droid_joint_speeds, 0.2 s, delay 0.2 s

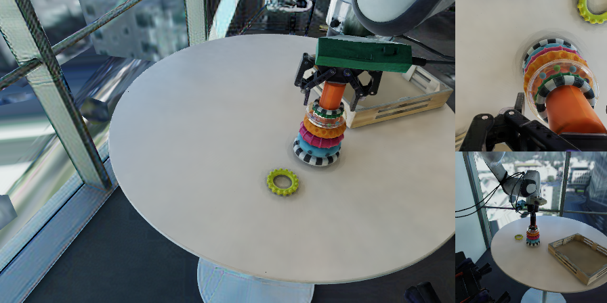R joints -2 29 9 -110 -6 138 52, 625 72 133, 0 0 -100, 64 77 0, 88. Camera 276 494 524, 61 -33 -72, -47 -88 0

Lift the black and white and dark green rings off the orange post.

[-0.01, -0.06, 0.01, 0.05, 0.02, -0.10, -0.01, 0.00]
